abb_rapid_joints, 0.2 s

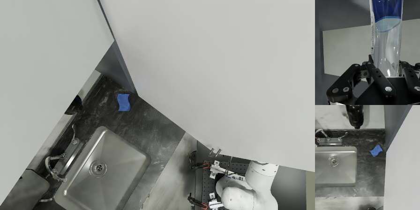R joints 83 -59 -83 -57 -94 138 27, 491 -732 619, 56 -78 -28, 81 59 0, 43. Camera 447 -248 1410, 1 -16 -99, -100 -7 0
MoveAbsJ [82.8,-59.3,-82.9,-56.9,-94.3,137.7,26.6], vmax, fine, tool0;
g_MoveTo 43.2;

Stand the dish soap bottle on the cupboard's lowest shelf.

MoveAbsJ [83.5,-59.2,-83.5,-56.1,-94.5,137.1,26.0], vmax, fine, tool0;
g_MoveTo 3.8;
